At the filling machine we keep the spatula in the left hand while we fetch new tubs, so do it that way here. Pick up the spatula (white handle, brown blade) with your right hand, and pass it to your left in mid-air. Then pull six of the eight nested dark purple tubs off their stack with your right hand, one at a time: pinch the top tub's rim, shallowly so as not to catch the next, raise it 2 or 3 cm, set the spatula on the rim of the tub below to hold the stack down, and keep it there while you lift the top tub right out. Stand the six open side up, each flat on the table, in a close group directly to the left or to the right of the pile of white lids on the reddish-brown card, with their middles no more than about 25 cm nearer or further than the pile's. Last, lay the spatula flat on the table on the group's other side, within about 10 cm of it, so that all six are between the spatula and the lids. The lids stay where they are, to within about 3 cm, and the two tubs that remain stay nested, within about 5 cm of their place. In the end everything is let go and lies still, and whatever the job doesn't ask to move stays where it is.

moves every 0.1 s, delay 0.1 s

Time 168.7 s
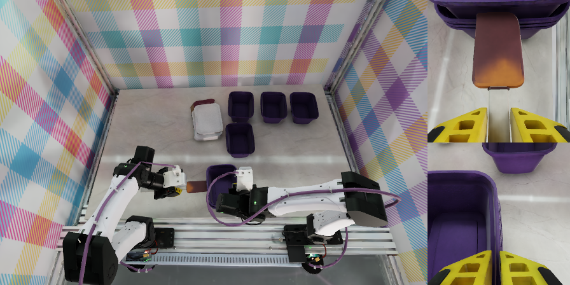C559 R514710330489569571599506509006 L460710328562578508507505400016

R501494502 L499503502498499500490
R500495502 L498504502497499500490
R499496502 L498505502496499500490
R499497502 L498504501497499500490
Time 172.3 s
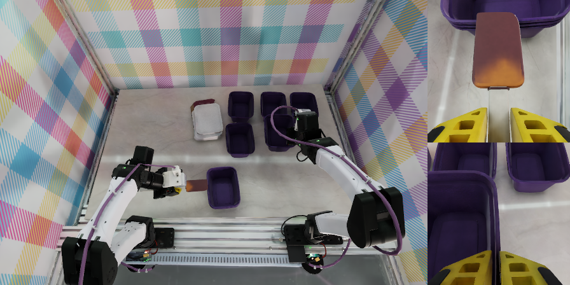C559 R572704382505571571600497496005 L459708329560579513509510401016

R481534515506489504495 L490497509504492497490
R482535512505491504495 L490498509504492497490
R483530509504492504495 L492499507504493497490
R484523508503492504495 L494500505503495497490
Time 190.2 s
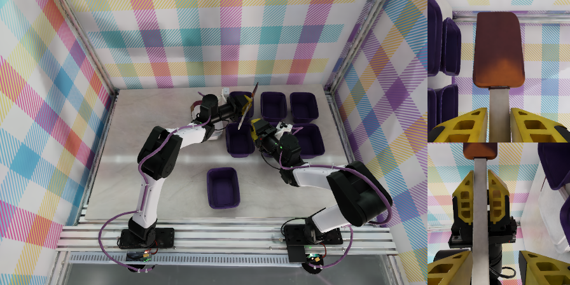C559 R528688383447504584503600497037 L528684409591500541500400500016

R499485504505501504500
R499489502504500503500
R500495501
hold
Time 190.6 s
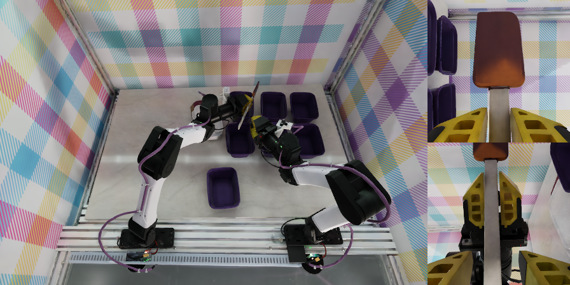C559 R528684384447499585500600501037 L529683408591499540500400499016

hold
hold
L499502501
L499502501
L499502501
L499502501
L499502501
L499502501
L499502500
hold
L499502500
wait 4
R495496506500501500500
R490491512502501501500
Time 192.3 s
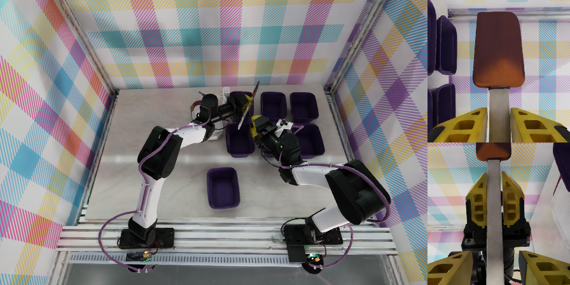C559 R528684385447498585499600502037 L529683408591499540500400499016

R485492516
R482498515
R485506510498501499500
R489510507497502498500
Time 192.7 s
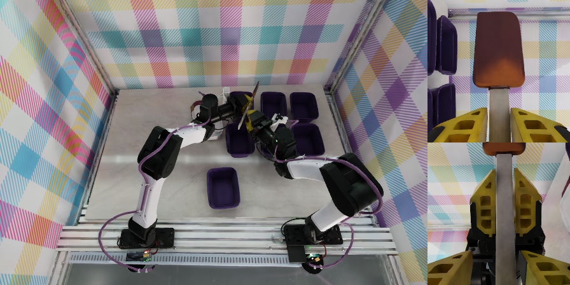C559 R522681390446496584498600503037 L529683408591499540500400499016

R495509503497502498495
R498508502498502498495
R500506501498502499500
R500506501498502499500
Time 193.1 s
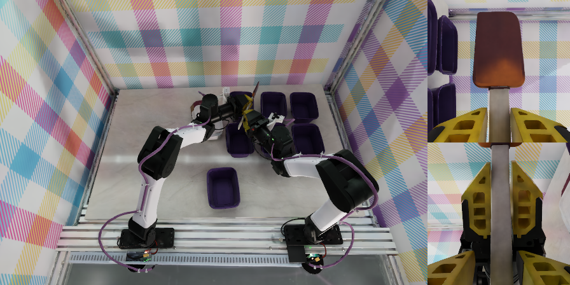C559 R521683391445497584499600502033 L529683408591500540500400499016

R500505500498502499500
R500504500499502499500
R500504500499502499495
R500504500499502499495
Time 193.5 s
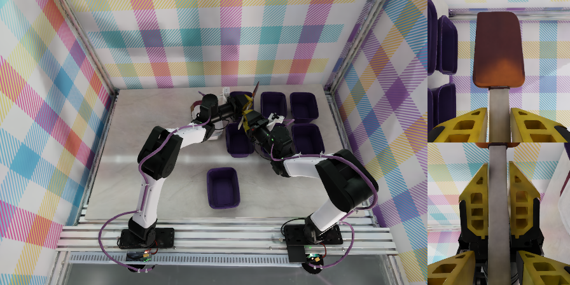C559 R521683391446498584499600502031 L529683408591500540500400499016

R501504500
R501503500
R500502500
hold
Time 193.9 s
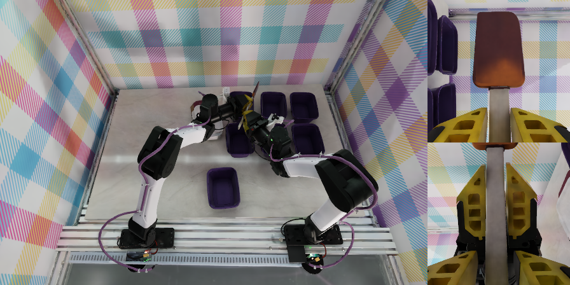C559 R521683391448499585499600501029 L529683408591500540500400499016

R500501500500500499471
R500501499500499499471
R500499499500499500483
R500499499501499500483
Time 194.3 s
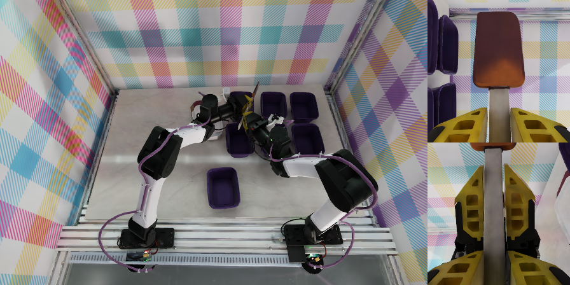C559 R521684391448499585499600501017 L529684408591500540500400500016

R500499499501499500483
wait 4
L500499500501500500527
L500499500501500500527
L500499500501500500522
hold
hold
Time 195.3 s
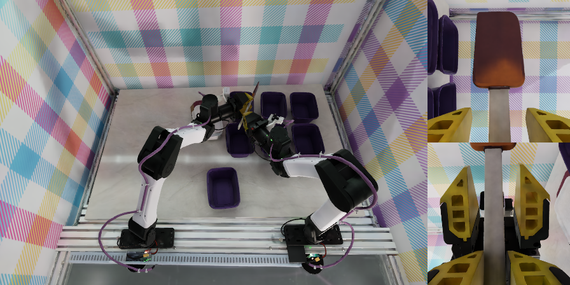C559 R521684391447499585499600501017 L529684408591500540500400500041

hold
L492497498502501499500
L485495495503502499500
R503505494499497497490 L464493492504499498500
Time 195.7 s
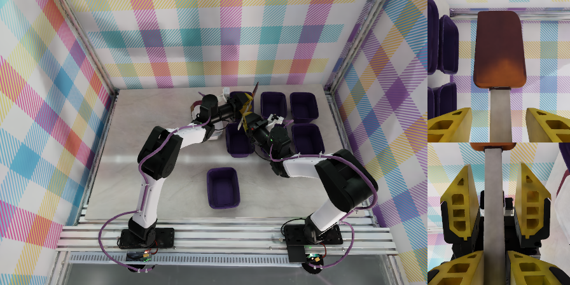C559 R521684391447500585500600500017 L528686407592501540501400501041

R506511487497494495490 L445485492505496498500
R526519481495492487490 L428479482506491497500
R545522477493492481490 L423474473507488497500
R558510482495491474490 L426474462507487497500
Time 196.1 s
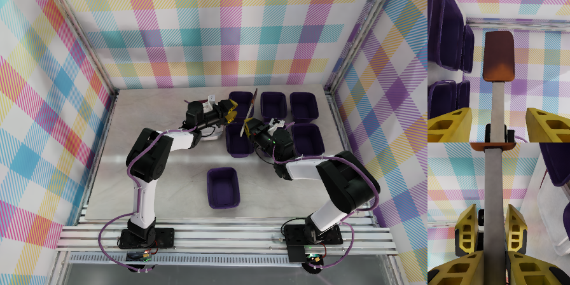C559 R528692386443511581511599494017 L506690403587505548502400505042

R559501488497488468490 L430476461507487497500
R557504490496486463490 L439479468507487498500
R557508490494485460490 L446483476506488498500
R558510488493484458490 L462485486506490498500
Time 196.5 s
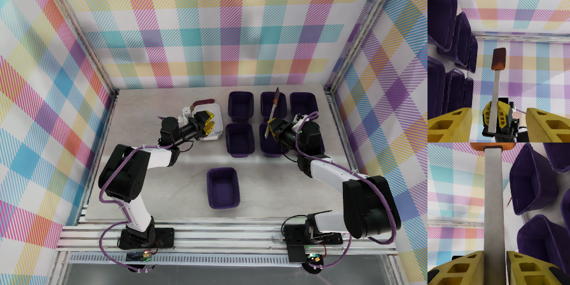C559 R551692387447530579542590494017 L486687389581504558502400504042

R560511487491484457490 L474486491505493499500
R561510486491485457490 L486487496505496499500
R561512487490485456490 L492488499504497499500
R562518487488486456490 L495490500504498499500
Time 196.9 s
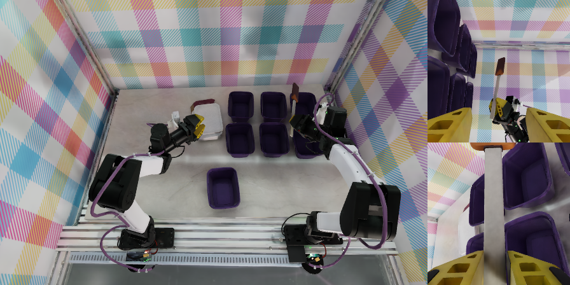C559 R576691389461556573580560497017 L480686387578502562501400503042

R564521488486487456490 L496491500504498499500
R567518490487488456490 L496491500504498499500
R568513493489489457490 L496490500504498499500
R569514493491491463490 L496491501503498499500
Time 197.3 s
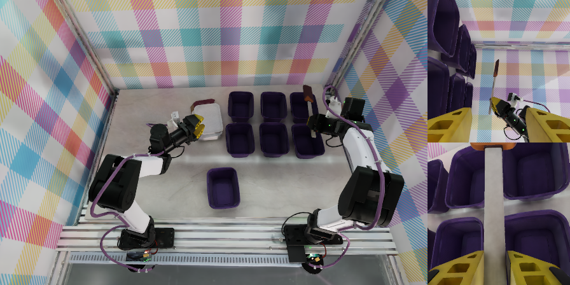C559 R594696389478572566596528502017 L480686387578502562501400502042

R570517493491493469490 L497492501
R569523493492497478490 L499496501
R566526494493499484490
R550530496495500490490
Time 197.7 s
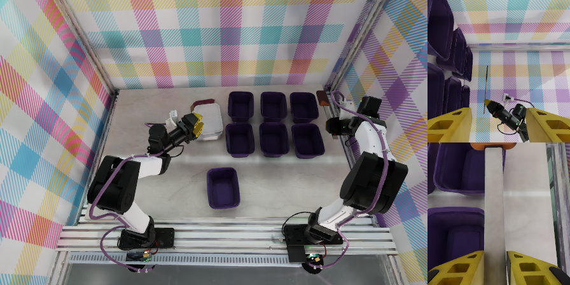C559 R615704388494580559600504505017 L479684387577500564500400499042

R536530501499500492490
R520530504501500494490
R511534502501501496490
R505539500
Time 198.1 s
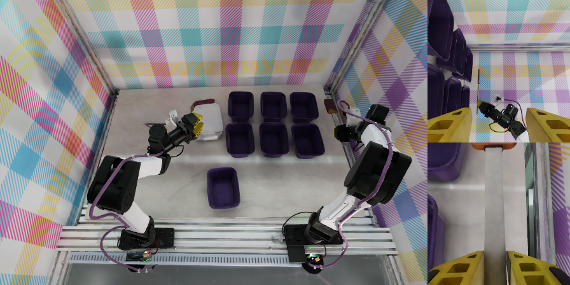C559 R623717388497581558600499506017 L479684387577500564500400499042

R505539500
R504537499499502499490
R504536498498502500490
R504527498
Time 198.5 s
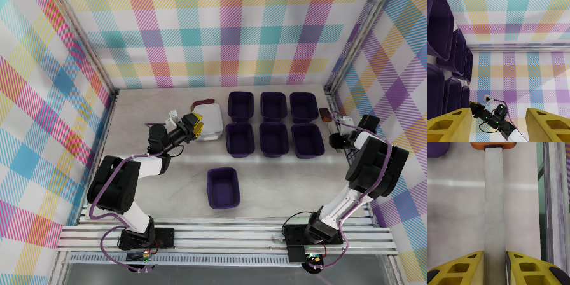C559 R623729387497582557600500507017 L479684387577500564500400499042

R503520498
R503513497
R503510497498503500490
R502508496497503501490
